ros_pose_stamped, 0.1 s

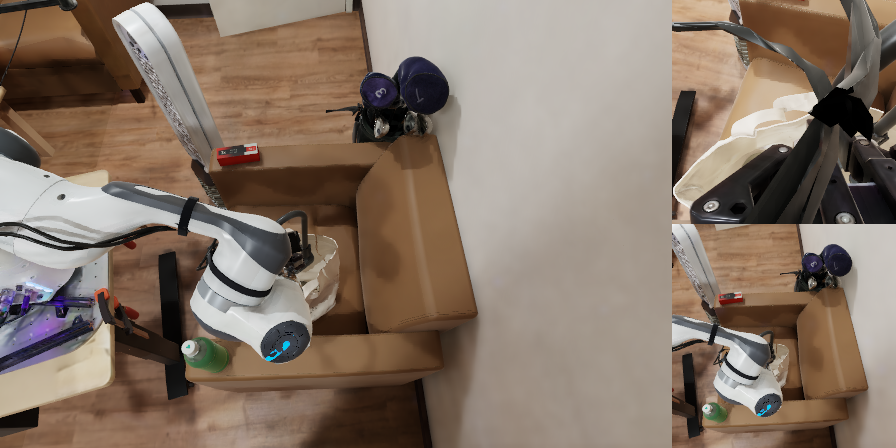R 596 -210 271, -3 71 -71, 100 3 0, 15. Camera 646 -557 1054, 13 44 -89, 96 -28 0
pose: {position: {x: 0.5959, y: -0.2097, z: 0.2710}, orientation: {x: -0.643, y: -0.663, z: -0.265, w: 0.277}}
gripper: {position: 0.0148}

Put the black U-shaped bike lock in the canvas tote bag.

pose: {position: {x: 0.5939, y: -0.2069, z: 0.2240}, orientation: {x: -0.636, y: -0.672, z: -0.266, w: 0.272}}
gripper: {position: 0.0000}
